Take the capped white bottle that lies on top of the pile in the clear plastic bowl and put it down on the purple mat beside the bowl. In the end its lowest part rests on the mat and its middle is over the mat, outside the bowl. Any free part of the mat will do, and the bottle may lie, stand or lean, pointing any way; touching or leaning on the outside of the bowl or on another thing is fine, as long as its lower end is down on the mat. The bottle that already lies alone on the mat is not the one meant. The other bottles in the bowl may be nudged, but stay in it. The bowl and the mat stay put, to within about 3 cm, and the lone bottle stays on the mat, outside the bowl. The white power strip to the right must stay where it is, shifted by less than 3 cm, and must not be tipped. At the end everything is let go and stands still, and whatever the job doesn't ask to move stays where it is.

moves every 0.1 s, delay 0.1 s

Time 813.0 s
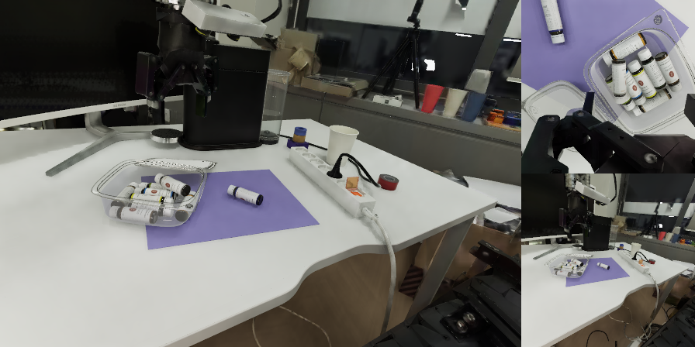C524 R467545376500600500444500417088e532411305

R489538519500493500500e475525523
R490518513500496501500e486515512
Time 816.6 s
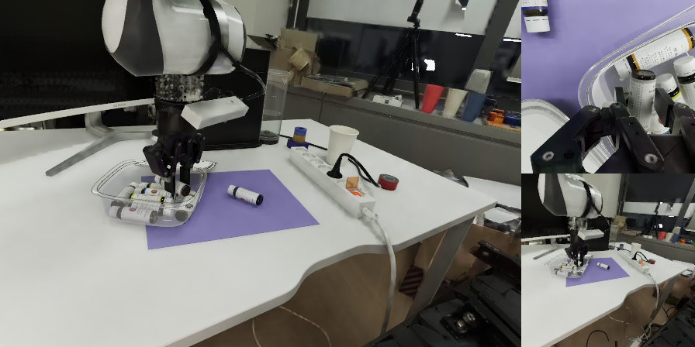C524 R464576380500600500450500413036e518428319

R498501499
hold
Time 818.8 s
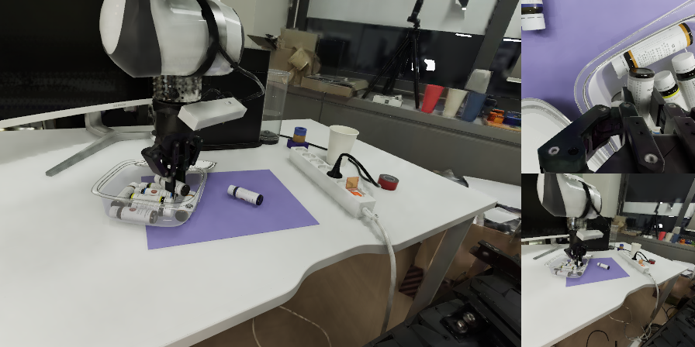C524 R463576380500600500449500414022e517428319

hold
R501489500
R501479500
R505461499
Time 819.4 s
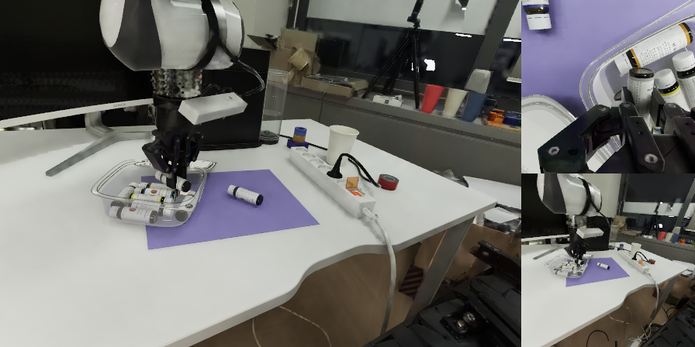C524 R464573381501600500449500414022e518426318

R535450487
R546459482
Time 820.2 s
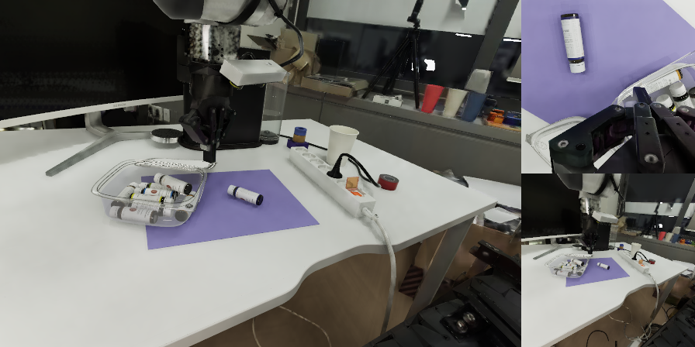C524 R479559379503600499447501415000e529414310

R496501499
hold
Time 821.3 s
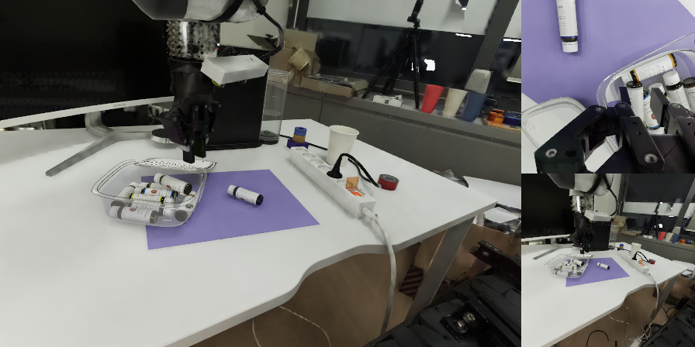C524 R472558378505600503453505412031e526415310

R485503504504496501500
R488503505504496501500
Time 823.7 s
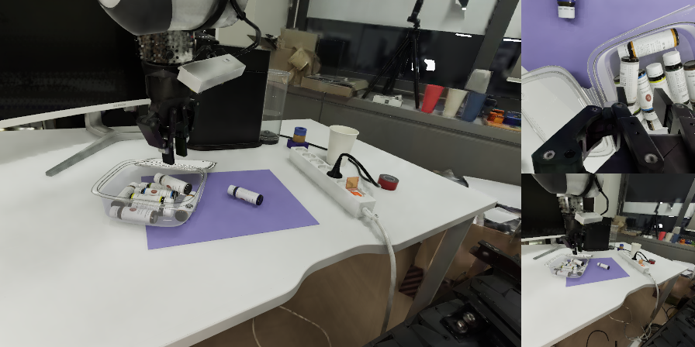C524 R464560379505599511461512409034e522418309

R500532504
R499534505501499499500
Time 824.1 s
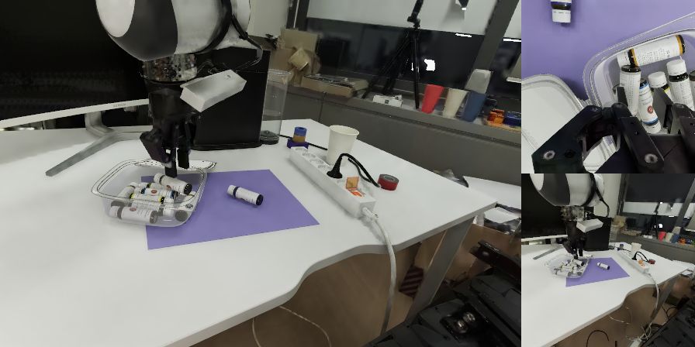C524 R465567379505599512462513408034e519421311

R495517508
R495515508
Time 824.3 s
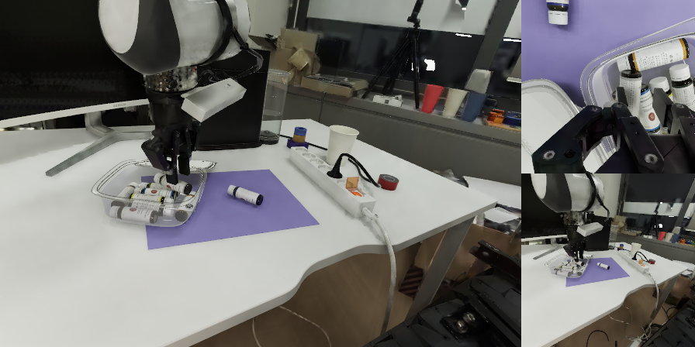C524 R465570379505599512462513408034e518423312

R495514508
R496514508
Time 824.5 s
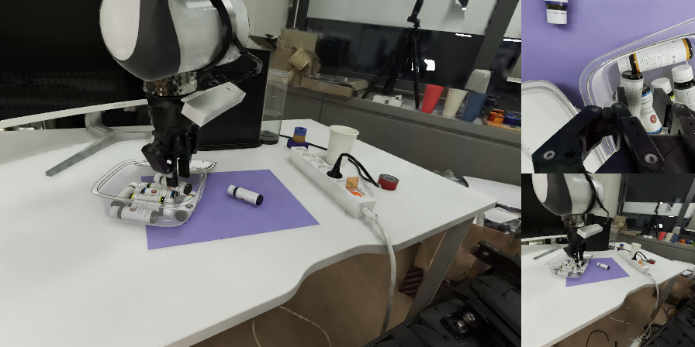C524 R465572379505599512462513408034e517424313

R496512507
R496512507
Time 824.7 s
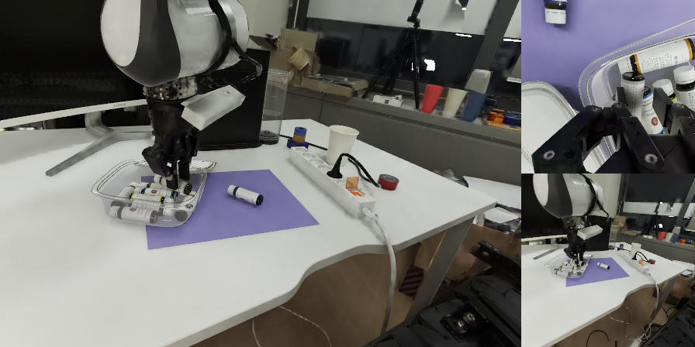C524 R465573379505599512462513408034e516425314

R496512507
R496511507
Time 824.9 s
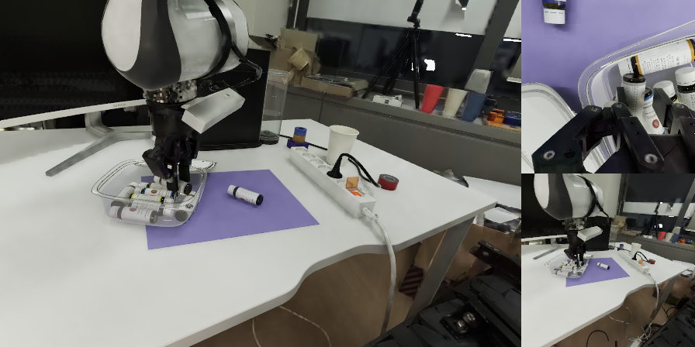C524 R465574379505599512462513408034e516425314

R496509507
R496507507
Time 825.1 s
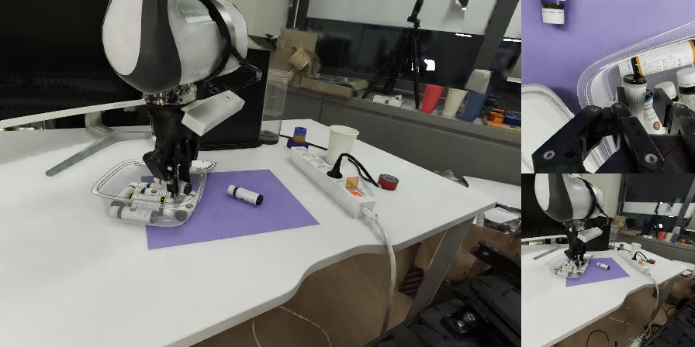C524 R465575379505599512462513408034e515426314

R496505506
R496505506
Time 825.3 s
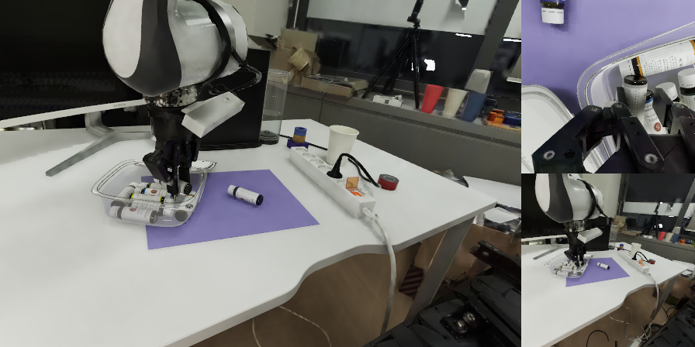C524 R465576380505599512462513408034e515426315

R497504505
R498504503
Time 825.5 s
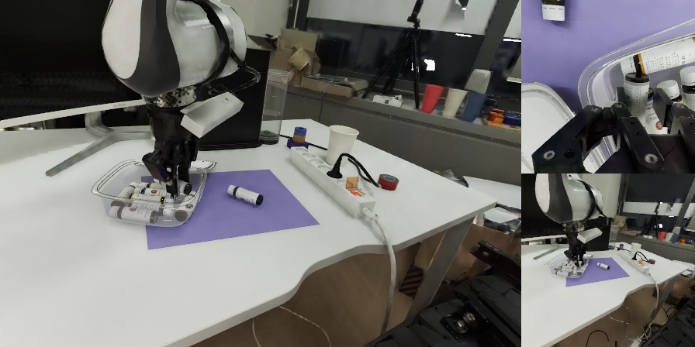C524 R465576380505599512462514408034e515427315

R499502502
hold
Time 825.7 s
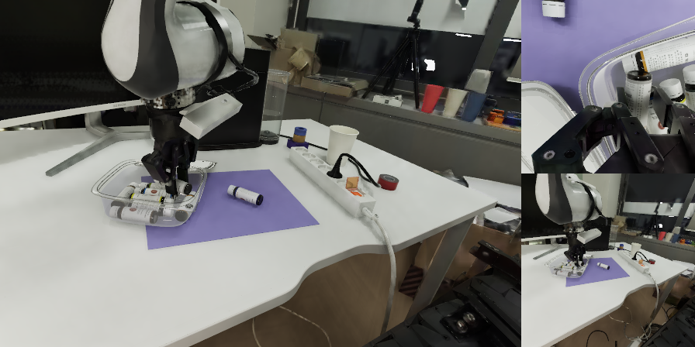C524 R464577381505599513462514408034e514428315

hold
R501499499
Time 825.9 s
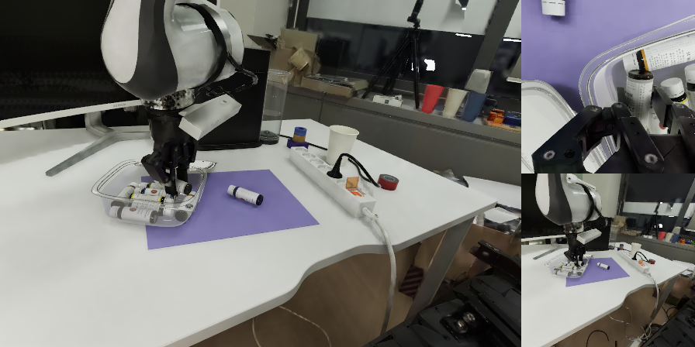C524 R464577381505599513462514408034e514428316

R502499499
R502499499
R502499499
R501499498
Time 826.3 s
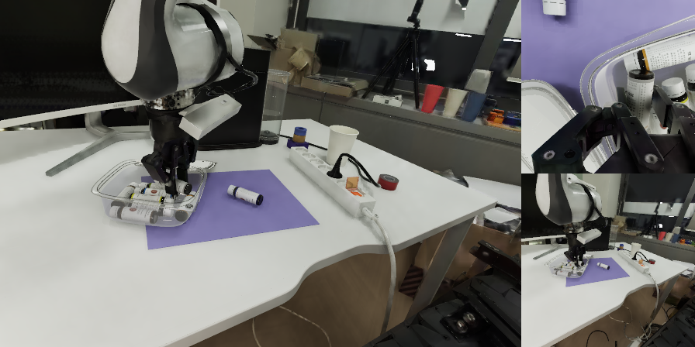C524 R464577381505599513462514409034e514428316

R501499498
R501499498
R501499498
R501499498500500500466
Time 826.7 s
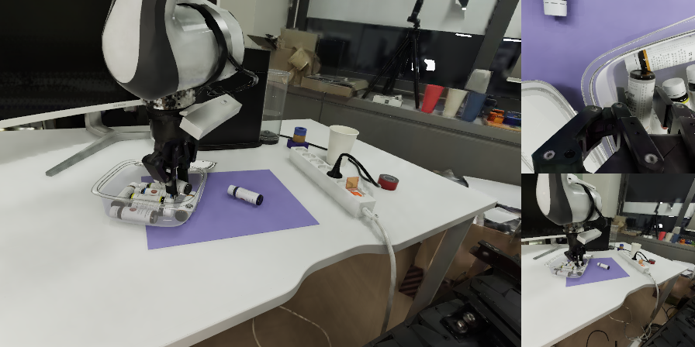C524 R464577382505599513462514409034e514428316

R501499498500500500466
R501499498500500500469
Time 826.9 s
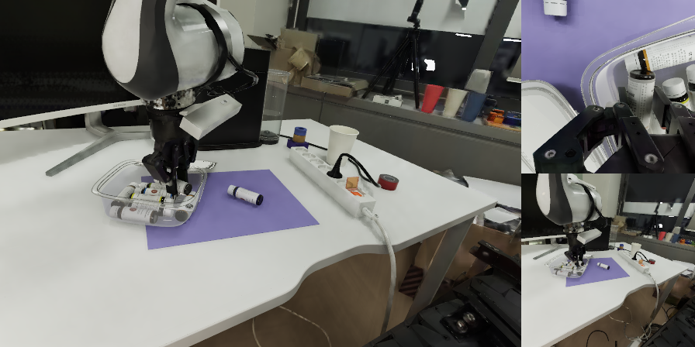C524 R464577382505599513462514409027e514428316

R501499498500500500477
R501499498500500500477
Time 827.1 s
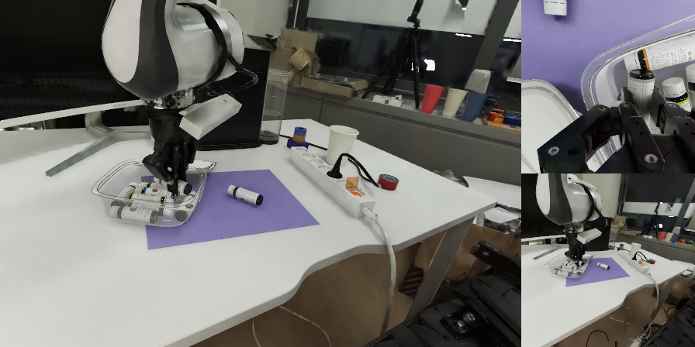C524 R464577382505599513462514408022e514428316

R501499498500500500478
R501499498
R501499498
R501499498
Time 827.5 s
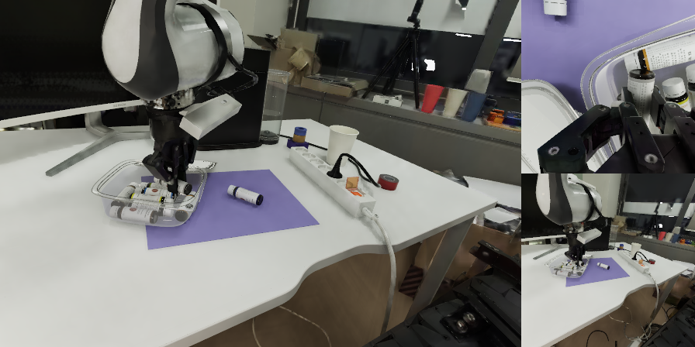C524 R464577381505599513462514408022e514428316

hold
hold
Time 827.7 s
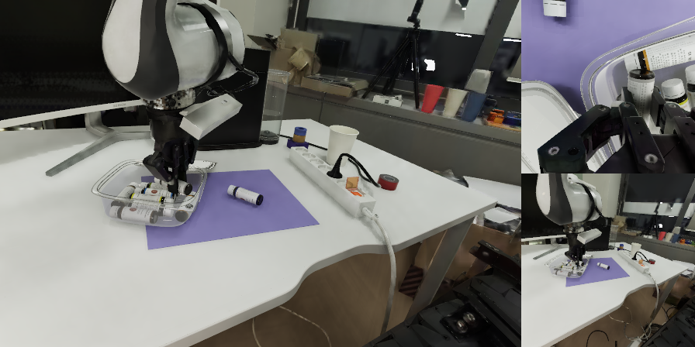C524 R464577381505599513462514408022e514428316

hold
hold
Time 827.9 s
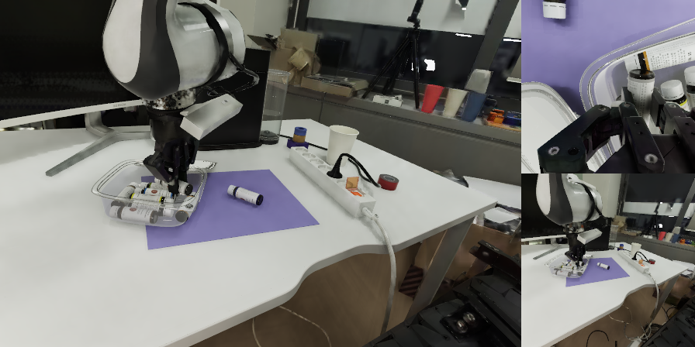C524 R465577381506599513462514408022e514428315

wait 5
R498492500
R498485499
R499472497
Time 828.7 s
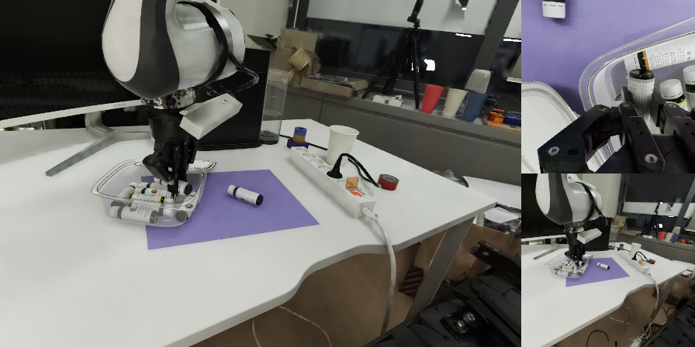C524 R464576381505599513462514408022e514427315

R501461494
R514450490498500499490
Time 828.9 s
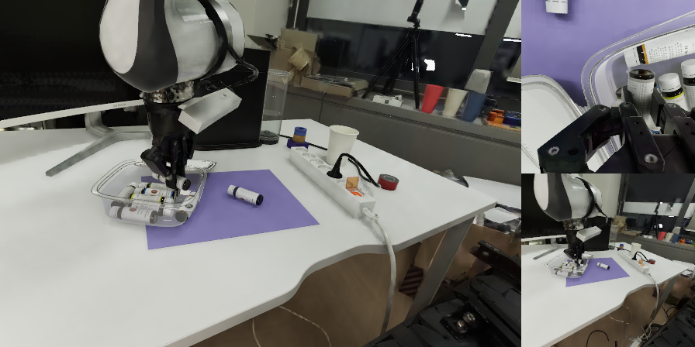C524 R463573381505599513462514408022e516425314

R526443487
R540455486496500500490
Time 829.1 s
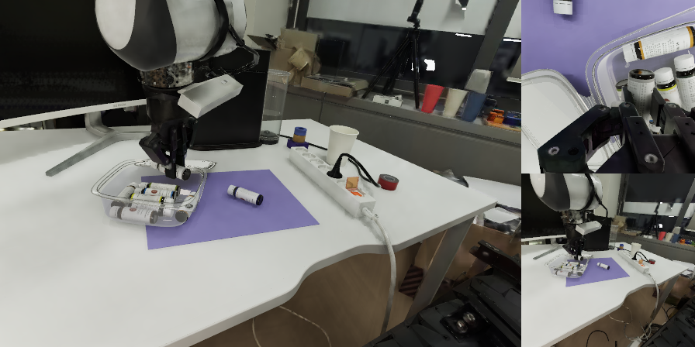C524 R464566380505599513462514409022e519421311

R550469486496499501490
R555483487495498502490
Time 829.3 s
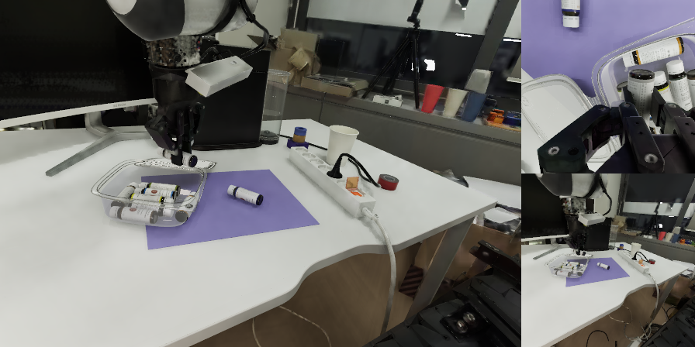C524 R469559379505599512461513409022e524416308

R555495487494498502490
R550501488494498503490
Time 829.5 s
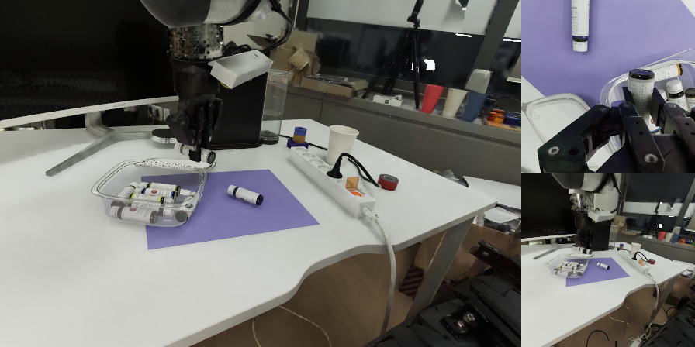C524 R478557377506599510461512409022e529412306

R545503490495498504490
R537514492495498505490
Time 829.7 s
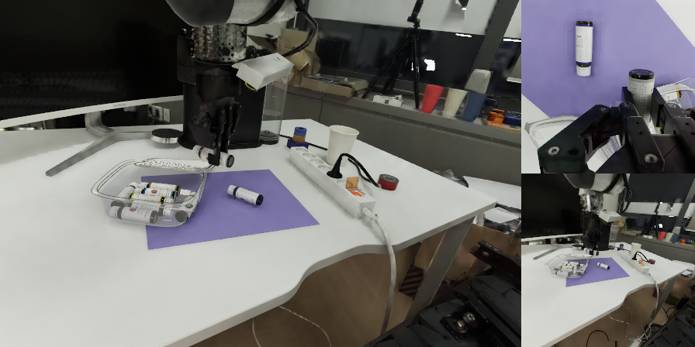C524 R486557375506600507461509408022e533410306

R531524494495498505490
R525531496496499505490
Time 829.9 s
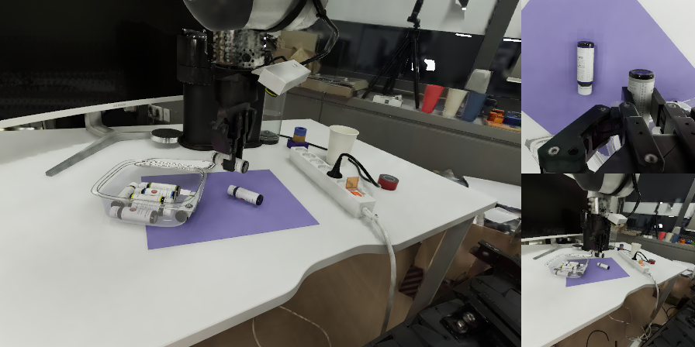C524 R492559374504600504461506408022e535410306

R515539499497499504490
R506542503497499504490
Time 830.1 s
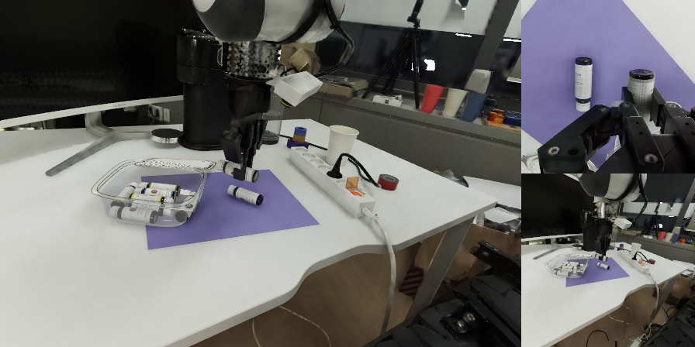C524 R497563372503600502461503408022e536410307

R499542505498498503490
R496536507498498503490
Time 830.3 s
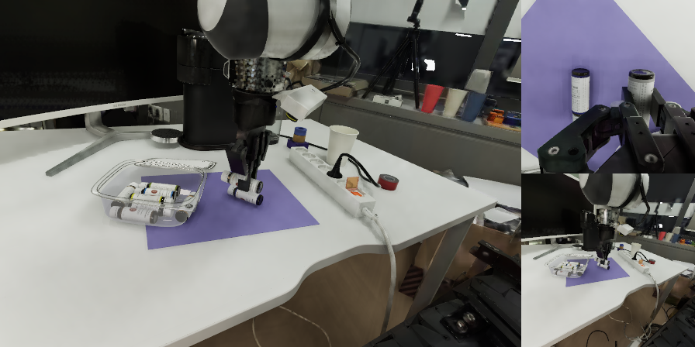C524 R499568371502600501461502408022e535412310

R495531510
R494526512
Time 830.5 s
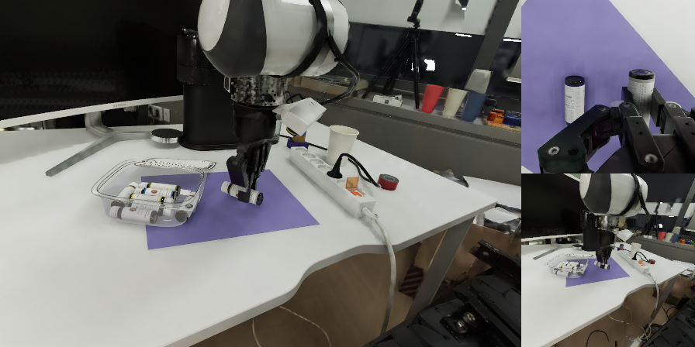C524 R499572370502600500461501408022e533414313

R494523513
R494520512
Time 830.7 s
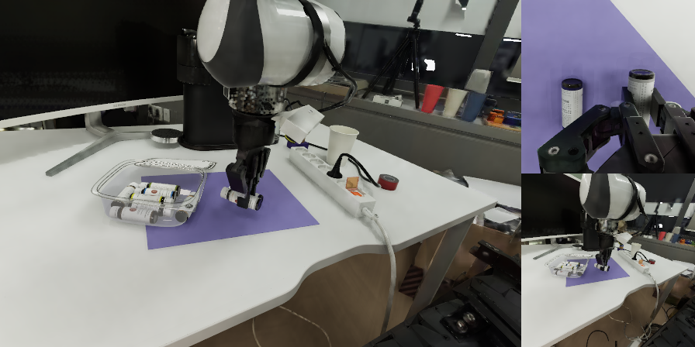C524 R499575370502600499462500408022e532416315

R495519512
R495517511
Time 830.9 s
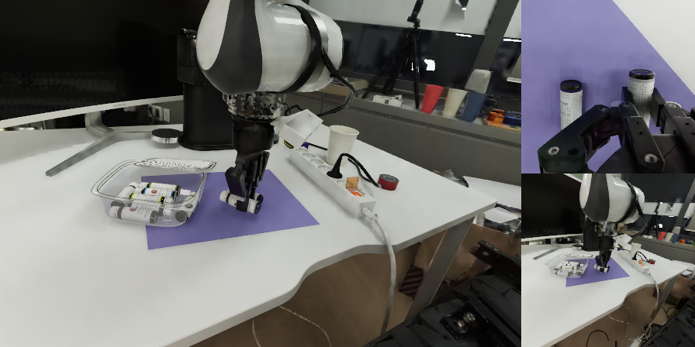C524 R499577370502600499462500408022e531417317

R496517511
R496517511
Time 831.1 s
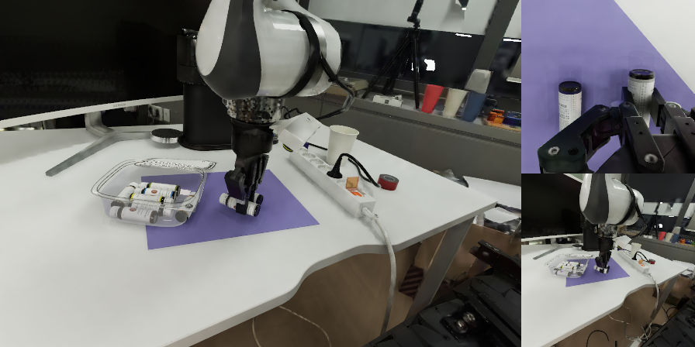C524 R499578370502600499462500408022e530418318

R496516511
R496513511
